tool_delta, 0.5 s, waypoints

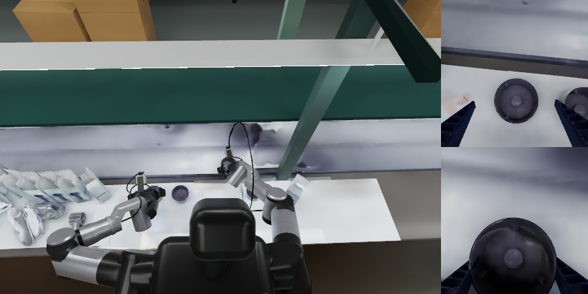R 67 1297 704, -15 76 63, 97 -1 24, 87. L -331 1187 506, -13 71 69, 98 0 18, 103. Camera 1321, 1 84 54, 100 -2 0

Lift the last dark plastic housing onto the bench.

R531498465500500500495 L500500500500500500501
